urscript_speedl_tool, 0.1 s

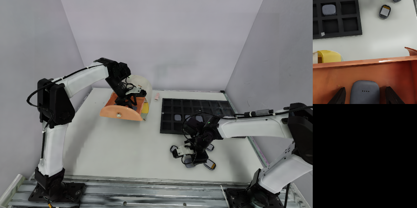R 178 632 331, -17 99 1, 20 4 -98, 66. L -114 480 526, 47 88 -12, -20 -3 -98, 58. Camera 672, 1 66 75, 100 -2 0

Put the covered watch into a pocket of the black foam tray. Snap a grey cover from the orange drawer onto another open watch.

speedl(in_tool([-0.001, -0.001, -0.004, 0.00, 0.00, 0.00]), a=5) # right
rq_move(79) # right
speedl(in_tool([-0.002, 0.002, -0.003, 0.00, 0.00, 0.00]), a=5) # left
rq_move(101) # left
